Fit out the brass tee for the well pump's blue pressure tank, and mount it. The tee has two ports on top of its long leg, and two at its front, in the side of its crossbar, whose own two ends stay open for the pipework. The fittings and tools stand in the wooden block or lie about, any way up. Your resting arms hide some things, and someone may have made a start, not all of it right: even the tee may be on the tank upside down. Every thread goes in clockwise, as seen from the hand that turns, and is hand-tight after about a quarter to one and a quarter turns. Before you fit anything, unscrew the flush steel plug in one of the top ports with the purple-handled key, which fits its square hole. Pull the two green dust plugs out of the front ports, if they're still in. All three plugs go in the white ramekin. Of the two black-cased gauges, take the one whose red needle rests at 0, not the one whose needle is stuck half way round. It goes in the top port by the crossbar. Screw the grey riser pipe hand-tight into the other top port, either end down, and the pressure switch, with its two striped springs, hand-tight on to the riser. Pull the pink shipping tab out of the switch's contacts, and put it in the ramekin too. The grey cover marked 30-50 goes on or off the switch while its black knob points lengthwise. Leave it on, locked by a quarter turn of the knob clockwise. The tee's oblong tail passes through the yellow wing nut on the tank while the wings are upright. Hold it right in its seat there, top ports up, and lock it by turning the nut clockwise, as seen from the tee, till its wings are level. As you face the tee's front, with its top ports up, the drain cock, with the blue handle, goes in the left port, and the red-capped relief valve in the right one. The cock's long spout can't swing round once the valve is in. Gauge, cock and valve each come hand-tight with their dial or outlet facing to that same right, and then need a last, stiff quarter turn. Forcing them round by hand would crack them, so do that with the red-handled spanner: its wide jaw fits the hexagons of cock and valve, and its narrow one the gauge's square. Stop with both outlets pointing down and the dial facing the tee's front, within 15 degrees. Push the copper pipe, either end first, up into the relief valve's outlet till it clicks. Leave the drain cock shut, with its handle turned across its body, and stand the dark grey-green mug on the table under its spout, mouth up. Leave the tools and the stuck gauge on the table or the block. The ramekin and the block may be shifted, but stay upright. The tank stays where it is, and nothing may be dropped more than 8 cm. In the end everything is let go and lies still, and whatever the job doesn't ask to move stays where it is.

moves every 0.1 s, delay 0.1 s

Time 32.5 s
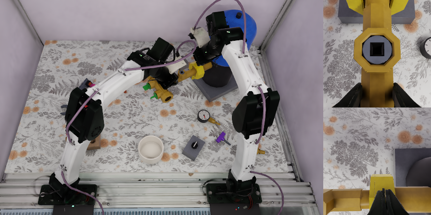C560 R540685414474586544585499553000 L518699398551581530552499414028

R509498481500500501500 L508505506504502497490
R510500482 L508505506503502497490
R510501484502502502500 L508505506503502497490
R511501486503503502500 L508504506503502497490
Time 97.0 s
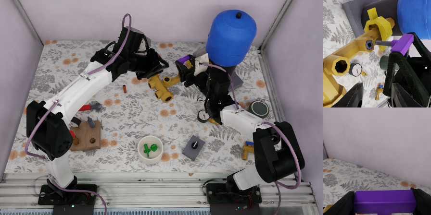C560 R524673402448505585585500552051 L506671391571559537563422504030

R502499502494504495490
R501487503498504496490
R499480504501503498490
R497485504502501498490
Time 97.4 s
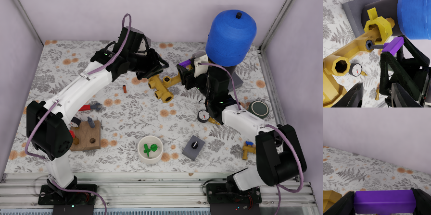C560 R526676402451515586587501549051 L506671391571560537563422504030

R496491504
R496492504
R496493504
R497495504
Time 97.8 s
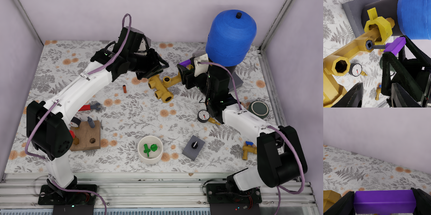C560 R526676402452516586587500549051 L506671391571560537563422504030

R497496504502501500490
R497498504
R497497504
R497497504
R496497504
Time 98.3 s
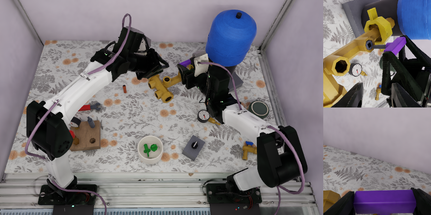C560 R526676402452516586588500548051 L506671391571560537563422504030

R496497504
R496497504
R496497504
R496498503
R497498503
R499496502
